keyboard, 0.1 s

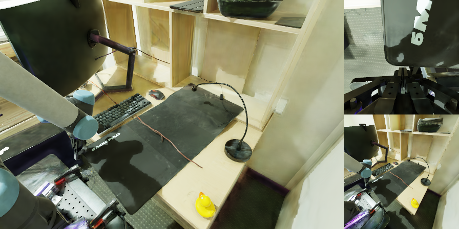R -423 662 484, -28 91 -31, 74 0 -67, 1. Camera 668, 0 65 76, 100 0 0

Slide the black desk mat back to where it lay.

> d4 w1 x1
